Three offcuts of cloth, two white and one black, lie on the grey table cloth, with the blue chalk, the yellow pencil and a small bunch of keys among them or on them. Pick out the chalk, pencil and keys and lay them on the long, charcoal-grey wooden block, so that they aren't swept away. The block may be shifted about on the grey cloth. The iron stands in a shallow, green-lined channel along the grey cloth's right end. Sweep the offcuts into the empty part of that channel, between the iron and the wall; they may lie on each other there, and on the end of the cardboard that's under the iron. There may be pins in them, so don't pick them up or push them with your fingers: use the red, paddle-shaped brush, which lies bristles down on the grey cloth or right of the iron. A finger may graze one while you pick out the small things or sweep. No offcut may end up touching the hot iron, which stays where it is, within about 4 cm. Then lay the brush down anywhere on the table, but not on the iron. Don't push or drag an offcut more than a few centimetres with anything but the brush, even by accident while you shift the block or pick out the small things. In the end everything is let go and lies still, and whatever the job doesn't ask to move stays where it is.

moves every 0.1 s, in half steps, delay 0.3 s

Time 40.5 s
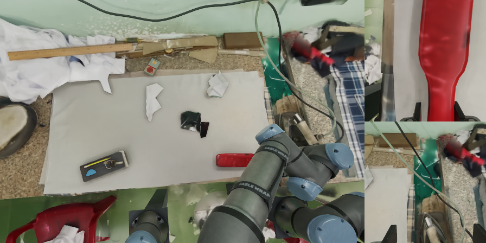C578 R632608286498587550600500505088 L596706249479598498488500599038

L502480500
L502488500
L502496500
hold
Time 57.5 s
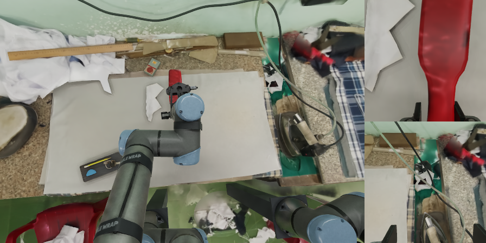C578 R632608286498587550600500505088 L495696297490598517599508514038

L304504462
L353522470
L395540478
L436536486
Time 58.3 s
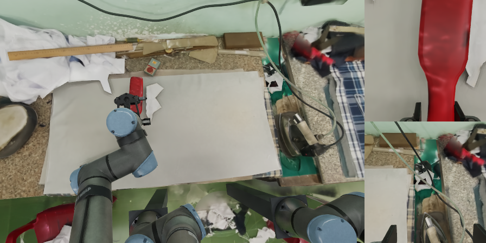C578 R632608286498587550600500505088 L453699289490598518599508512038

hold
hold
hold
hold
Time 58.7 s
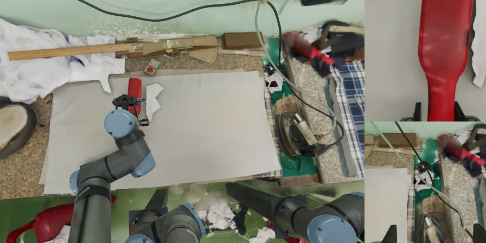C578 R632608286498587550600500505088 L452701289490598519599508512038

L500520498498502500490
L502538498496502500490
L504548498
L506552497
L528540497
L548528498
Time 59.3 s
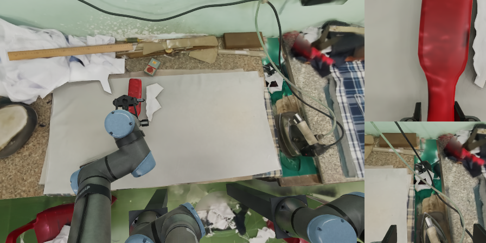C578 R632608286498587550600500505088 L452703289490598518599508511038

L576516497498496500490
L596508495498492500490
L624504496498486500490
L644502495498482500490
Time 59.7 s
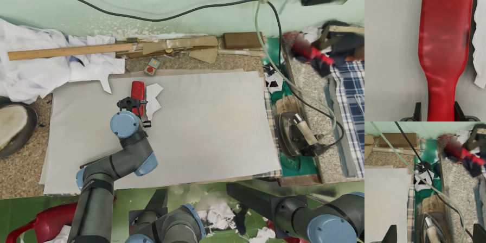C578 R632608286498587550600500505088 L454708288490598517599508511038

L660502497500478500490
L669500500500476502490
L673500506500476502490
L676500510500476502490
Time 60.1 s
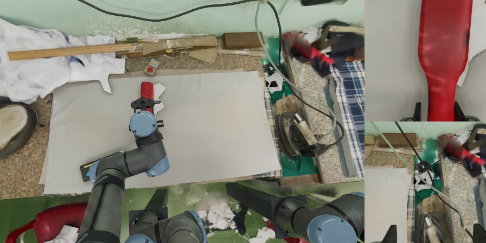C578 R632608286498587550600500505088 L468709288490598516598508516038

L676500514500478500490
L676500518500478500490
L675500522500480500490
L675500526500480500490
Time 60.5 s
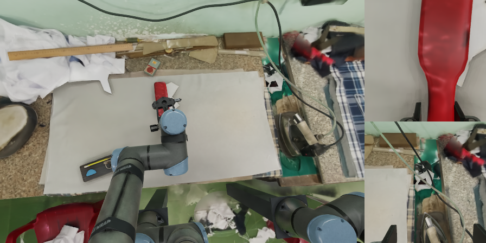C578 R632608286498587550600500505088 L488709289488598515596508525038

L676500530500482500490
L676500534500484500490
L674500538500486500490
L675500542500490500490
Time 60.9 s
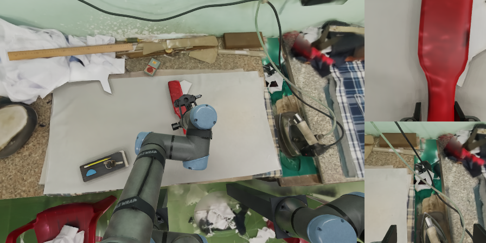C578 R632608286498587550600500505088 L509709291486598514594508534038

L673500544500492502490
L673500546
L671500546
L671500548500500500490
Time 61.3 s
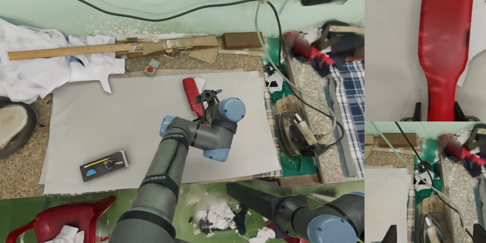C578 R632608286498587550600500505088 L530709296486598513592508539038

L671500548500504500490
L671500550500506500490
L671500548500510500490
L673500548500512500490
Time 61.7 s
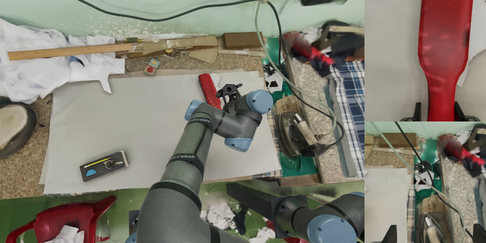C578 R632608286498587550600500505088 L551709302485598512591509541038

L673500546500514500490
L673500544500518500490
L675500542500520500490
L674500538500522500490
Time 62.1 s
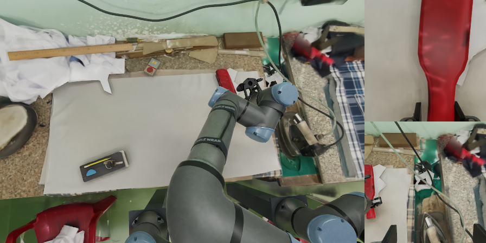C578 R632608286498587550600500505088 L571709308486598513592508538038

L672500534500522500490
L669500528500522500490
L647500522500520500490
L624500517500518500490
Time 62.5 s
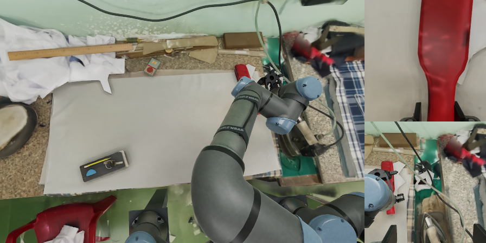C578 R632608286498587550600500505088 L592709314487598514595508530038

L587500510500512500490
L555500505500508502490
L530500501
L516500501
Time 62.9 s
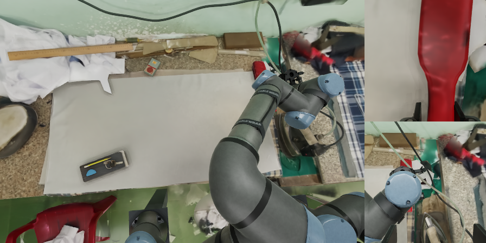C578 R632608286498587550600500505088 L610709317488598515597508522038

L508500499
hold
hold
hold
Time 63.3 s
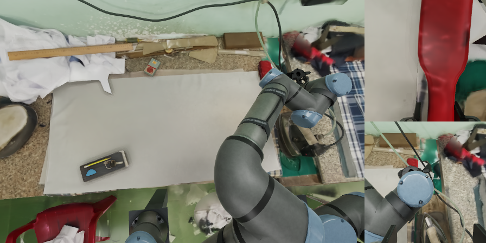C578 R632608286498587550600500505088 L615710318488598516598509520038

hold
hold
hold
L479494492500500498490
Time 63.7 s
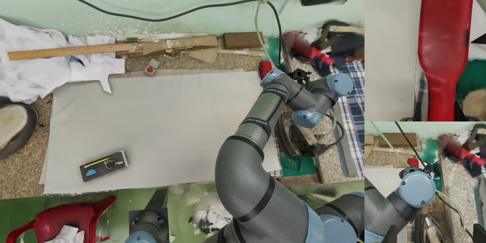C578 R632608286498587550600500505088 L616710318488598516598509519038

L462490483
L429480470501500494490
L400470459503500492490
L368472444503500490490
L343476434505500489490
L339488431505500489490
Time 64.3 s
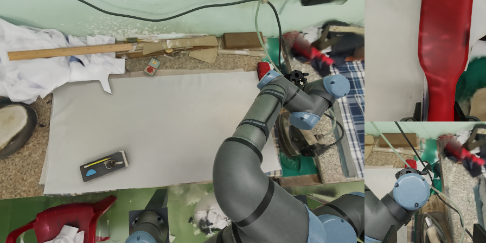C578 R632608286498587550600500505088 L611709316488598515598508519038

L343500432505500489490
L370508442503500492490
L393512454503500492490
L427516469
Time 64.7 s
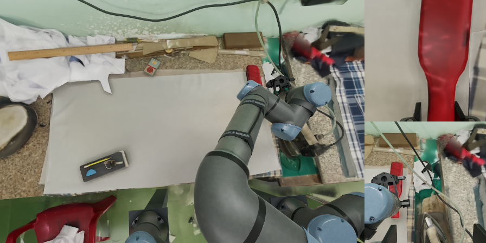C578 R632608286498587550600500505088 L594707308492598517598504519038

L454518480
L473514488
L487508495
L494504499
